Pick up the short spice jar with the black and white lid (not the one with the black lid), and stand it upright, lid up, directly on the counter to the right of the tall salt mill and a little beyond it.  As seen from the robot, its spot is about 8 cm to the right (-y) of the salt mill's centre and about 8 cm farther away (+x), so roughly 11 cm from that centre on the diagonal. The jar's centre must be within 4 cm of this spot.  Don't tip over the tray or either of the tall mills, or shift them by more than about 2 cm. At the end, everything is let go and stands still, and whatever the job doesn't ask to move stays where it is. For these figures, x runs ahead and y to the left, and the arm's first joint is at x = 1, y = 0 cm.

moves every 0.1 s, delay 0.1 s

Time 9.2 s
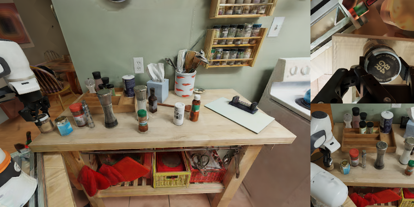C530 R363593371494600499491500600057e329481267

R501448499
R506432501502502498490
R512423501502504497490
R526420501502506496490e474533490
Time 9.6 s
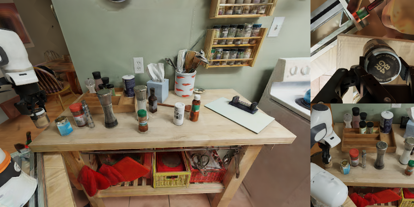C530 R363580372491600497489502599057e328483265

R537421501502508496490e473523505
R549426500501509496490
R555432500501508497490
R560438499500507498490
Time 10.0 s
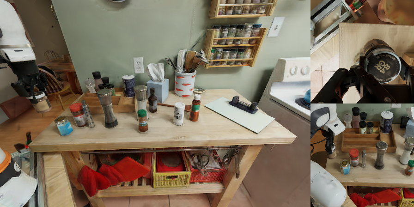C530 R375561374493600501497499600057e324485268

R561443500499506498490
R563449501498506499490
R565452502497506500490
R567457502497505501490
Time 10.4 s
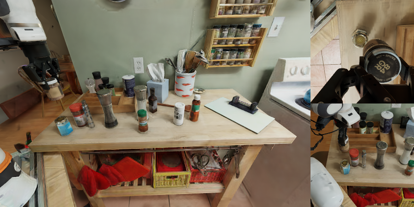C530 R394548376496600502504498600057e324479280

R569459503497505501490
R571463504498505501490
R573465506498505500490
R575468507499505499490
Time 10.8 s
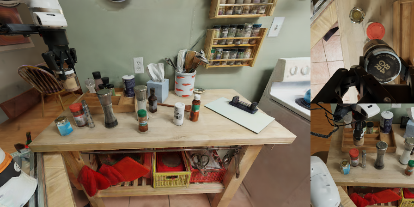C530 R414540378494600502510499600057e332469293

R576471508499505499490
R577474508499505499490
R578477508498505499490
R579480508498505498490
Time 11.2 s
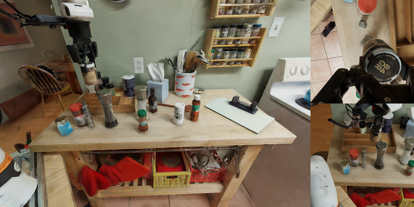C530 R436535381493600502516499599057e347461304

R579483508498505498490
R579486508499505498490
R579489509499506498490
R579492509498506498490
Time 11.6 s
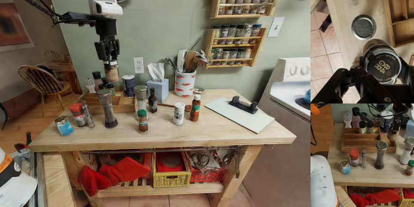C530 R459535384493600503520499598057e366457312

R578495509498507498490
R573498510498507498490
R568500510498507498490
R558500509498506498490
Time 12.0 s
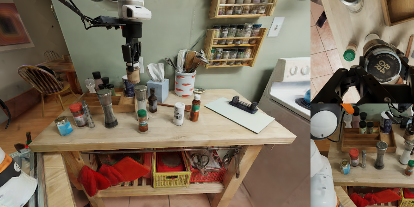C530 R480539386492600503524499597057e385458318

R551498508498505497490
R540495507498504497490
R532493506498503496490
R520488504498503496490
